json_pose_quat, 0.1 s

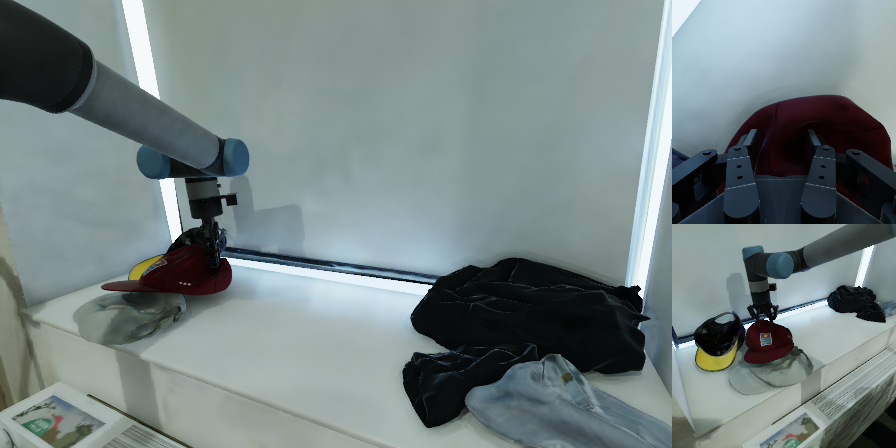R 782 114 83, -2 -7 -100, -87 -50 6, 41. Camera 49 -434 341, 94 28 -21, 28 -96 -5
{"arm": {"position": [0.782, 0.114, 0.083], "rotation": [0.037, 0.865, -0.501, 0.007], "gripper": 0.041}}

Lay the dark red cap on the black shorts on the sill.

{"arm": {"position": [0.776, 0.064, 0.160], "rotation": [0.034, 0.865, -0.501, 0.013], "gripper": 0.001}}
